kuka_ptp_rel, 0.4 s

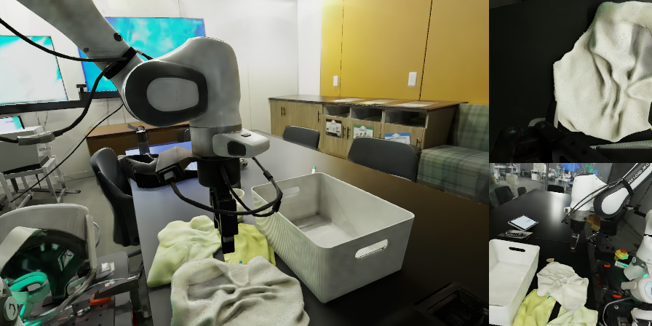R joints -1 -12 0 -155 -4 142 11, 392 -8 228, -4 -3 -100, 15 99 -4, 88. Camera 271 -438 517, 36 88 -30, 92 -39 -6

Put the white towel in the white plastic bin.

PTP_REL {A1 3.11, A2 4.73, A3 3.79, A4 -1.07, A5 1.36, A6 6.43, A7 5.39}
